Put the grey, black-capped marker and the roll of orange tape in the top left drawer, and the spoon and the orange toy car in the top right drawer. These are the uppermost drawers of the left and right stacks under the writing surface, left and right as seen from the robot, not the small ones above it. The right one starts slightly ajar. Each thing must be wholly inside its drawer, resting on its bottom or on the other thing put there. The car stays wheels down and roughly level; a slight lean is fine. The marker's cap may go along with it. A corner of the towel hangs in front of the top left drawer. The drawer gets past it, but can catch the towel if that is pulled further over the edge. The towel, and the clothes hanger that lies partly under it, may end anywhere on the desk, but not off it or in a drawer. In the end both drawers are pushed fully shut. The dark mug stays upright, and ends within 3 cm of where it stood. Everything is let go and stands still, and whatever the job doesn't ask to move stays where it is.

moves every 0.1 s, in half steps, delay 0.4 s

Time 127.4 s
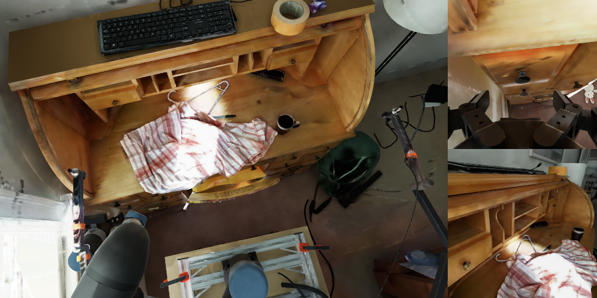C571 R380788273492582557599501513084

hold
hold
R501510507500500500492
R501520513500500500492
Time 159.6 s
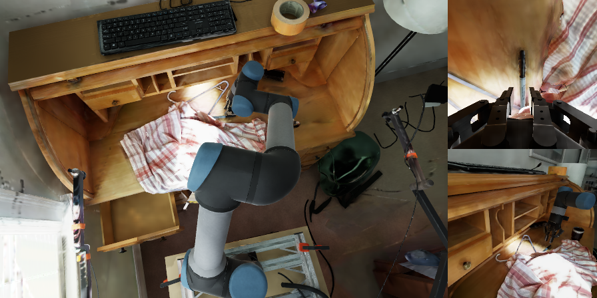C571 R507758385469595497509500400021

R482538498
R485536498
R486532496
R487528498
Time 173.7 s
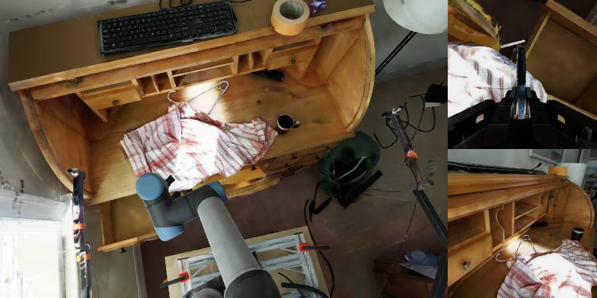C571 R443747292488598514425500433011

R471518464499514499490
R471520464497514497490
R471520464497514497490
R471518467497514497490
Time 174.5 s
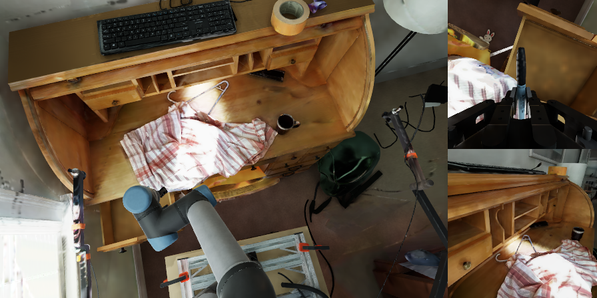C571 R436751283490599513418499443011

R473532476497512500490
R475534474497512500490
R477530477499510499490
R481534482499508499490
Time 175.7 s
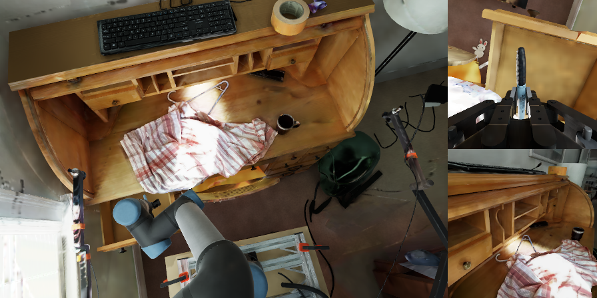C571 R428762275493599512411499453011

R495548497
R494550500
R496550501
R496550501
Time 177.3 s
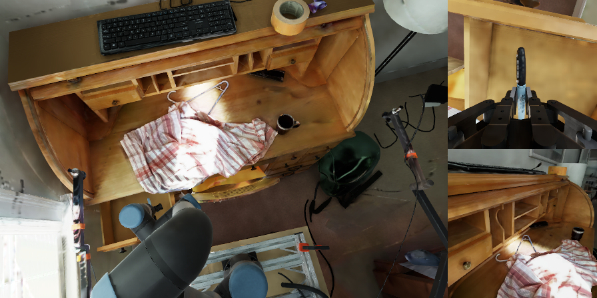C571 R426784275495599513410501457011

R494544502
R494546502501502499490
R496546501
R496542501
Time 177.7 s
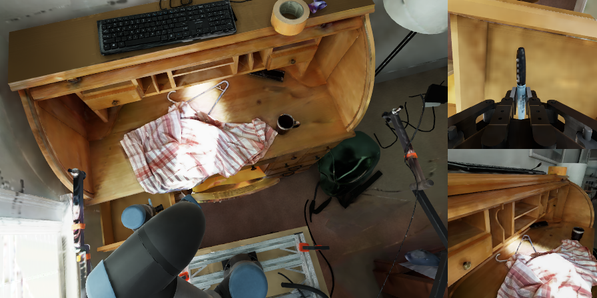C571 R425790275494599513409500458011

R497536503
R497534503
R497532503
R497530503
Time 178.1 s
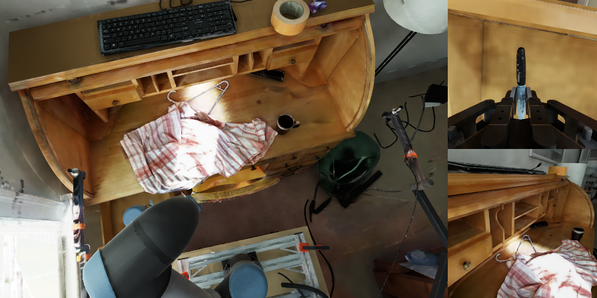C571 R425794275494599514409501459011

R497528503
R499524501
R499522501
R499520501
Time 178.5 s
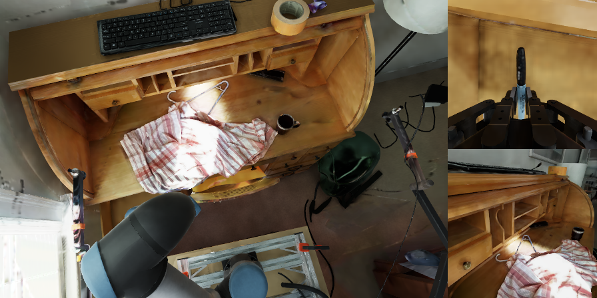C571 R425799275495599514409501459011

R499518501
R499518501
R499516501
R499514501
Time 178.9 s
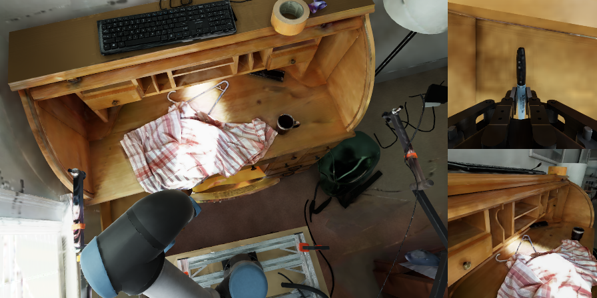C571 R425802275495599514409501459011

R497512503
R497512503
R498510504
R500510503
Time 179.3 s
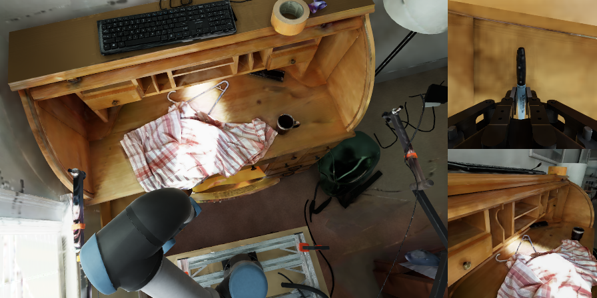C571 R425804275495599514409501459011

R500510503
R500510503
R500508503
R500508503
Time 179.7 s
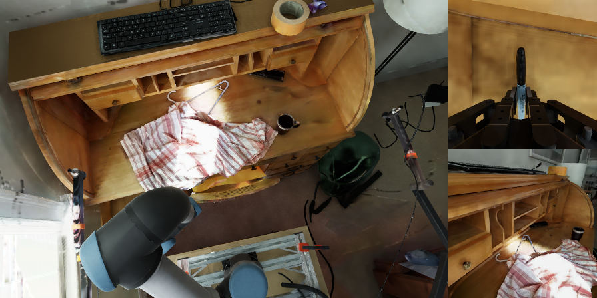C571 R425806275495599514409501459011

R500506503
R500508503
R500508503
R498508504
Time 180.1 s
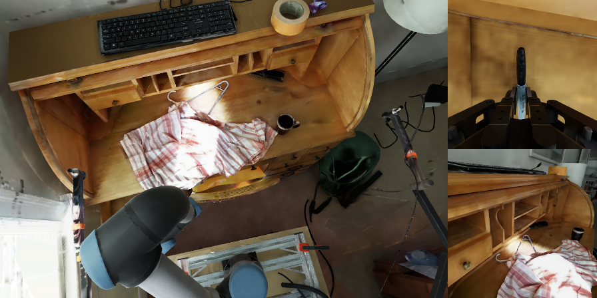C571 R425807275495599514409501459011

R498508504
R498506504
R500504503
R500504503500500500515
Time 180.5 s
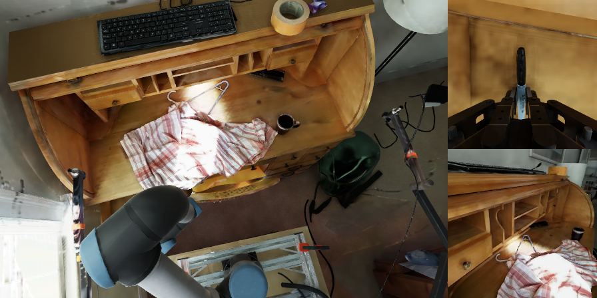C571 R425807275495599514409501459011

R500502503500500500515
R500502503500500500515
R499500501500500500515
R499500501500500500515
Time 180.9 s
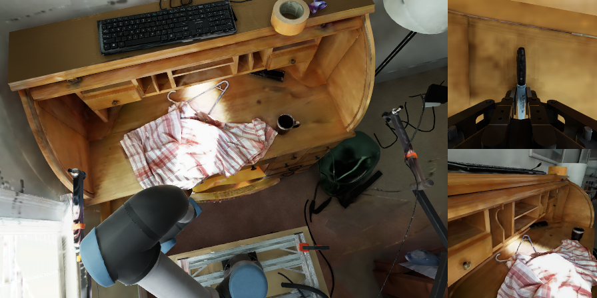C571 R425808275495599514409501459011

hold
hold
hold
hold
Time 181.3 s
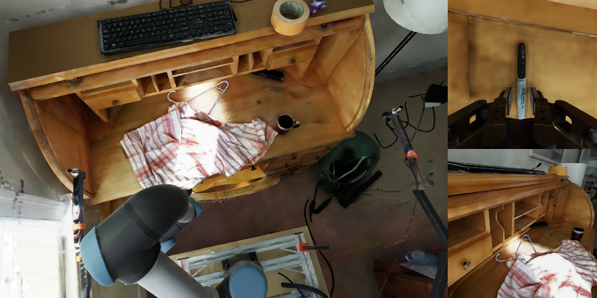C571 R425808275495599514409501459025

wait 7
R501488499
R500476497
R500464497
R500456497
R500458497
R501456499
R506456500
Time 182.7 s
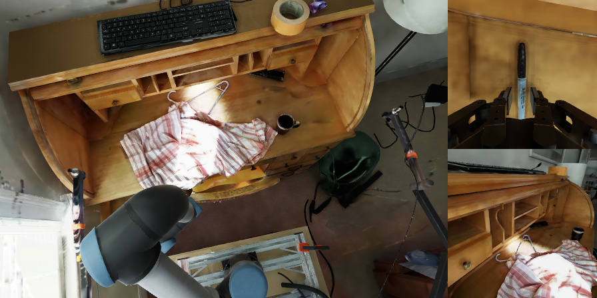C571 R425808275495599514409501459026

R508454500
R510452502
R510450502
R511448503
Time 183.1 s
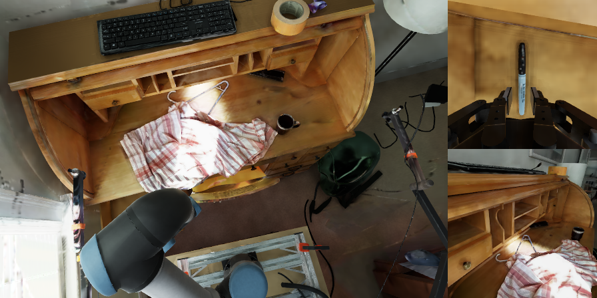C571 R425803275495599514409501459026

R511448503
R511448503
R514450504
R517452507
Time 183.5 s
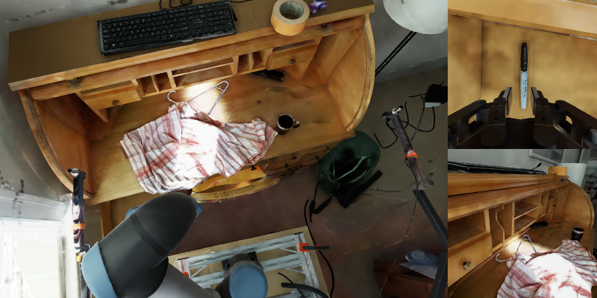C571 R426798275495599514409501459026

R518452508501498499500
R519452510
R521452511
R521452511
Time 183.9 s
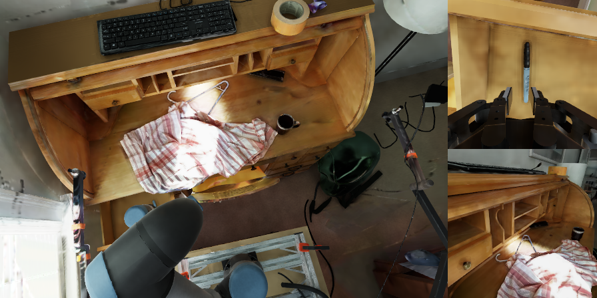C571 R427792275495599514409501459026

R521452511501498499500
R521454511
R522456513500496500509
R523456514500494500509
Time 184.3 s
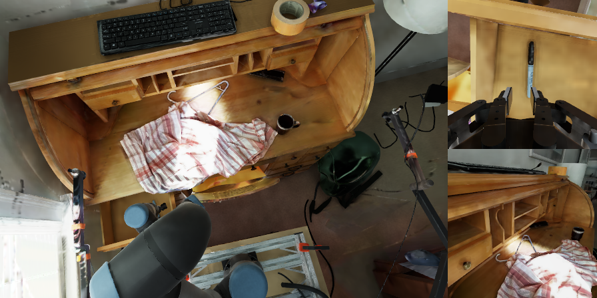C571 R429787276496599514409502459026

R525458516500494500509
R524458518499492499509
R524458518499492499505
R526458520499492499500
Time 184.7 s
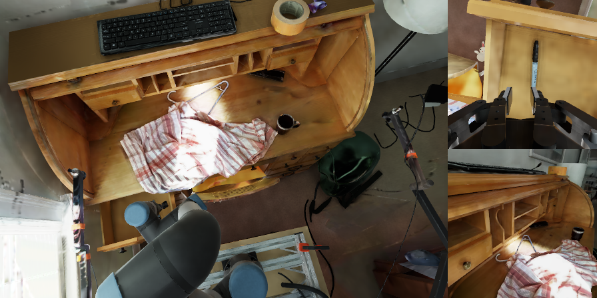C571 R432782277496599514409502458026

R526458520499494499500
R524458518500494500500
R524460518499492499500
R526462520499492499500
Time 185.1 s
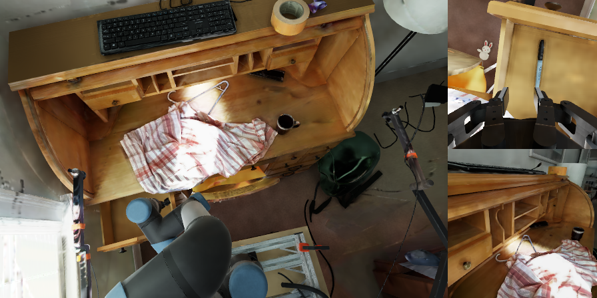C571 R435776279496599513411503455035

R527462521497490500500
R527462524497490500500
R525462526497490500500
R525462526499490499500
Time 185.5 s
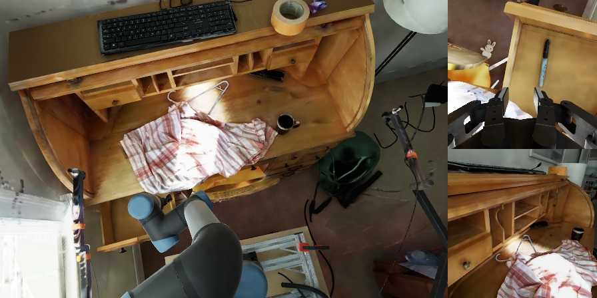C571 R438772281496599513412503453035

R525462526499490499500
R527462527499490499500
R520470522499492499500
R520470522499492499507
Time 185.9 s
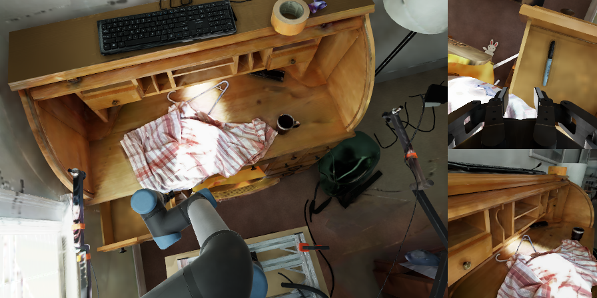C571 R441768284497599511414503449035

R520468522499492499507
R521466524497490500507
R524464527497490500507
R524462527497490500500
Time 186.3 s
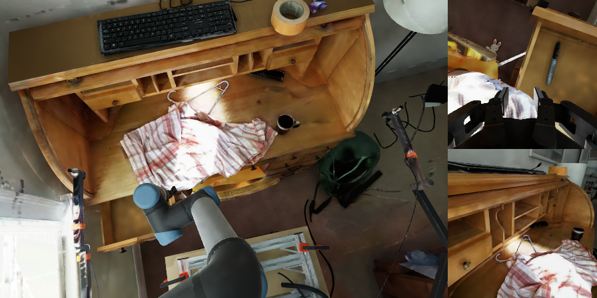C571 R444764286497599510416503446035

R525462528499490499500
R525462528499488499500
R525462528499488499500
R520470522500490500500
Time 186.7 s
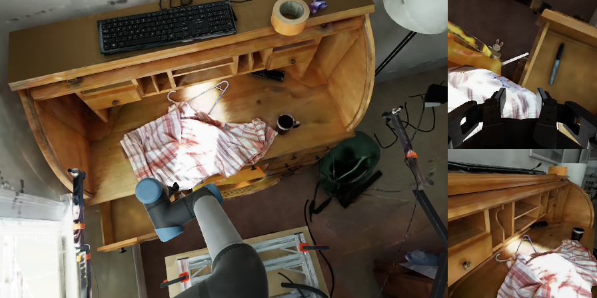C571 R447760289498600509418503442042

R520470522500492500507
R520468522500492500507
R524466524499492499507
R525464526497490500507
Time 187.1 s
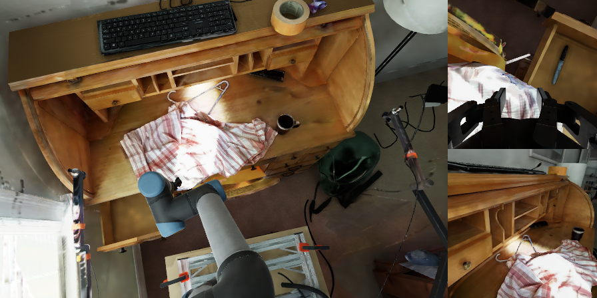C571 R450756292498600507421503439042

R527462527497490500500
R527462527497488500500
R525462528499488499500
R525462528499488499500
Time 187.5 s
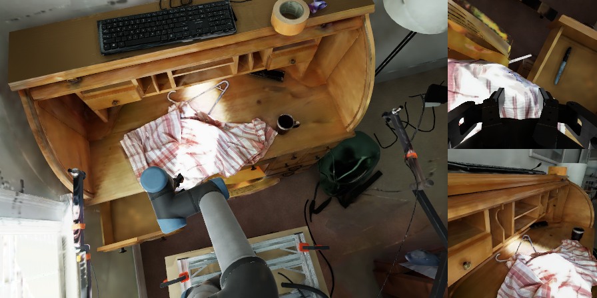C571 R453753294498600507423503436047

R520468522499492499500
R520468522499492499500
R523468523499492499500
R524466524499490499500
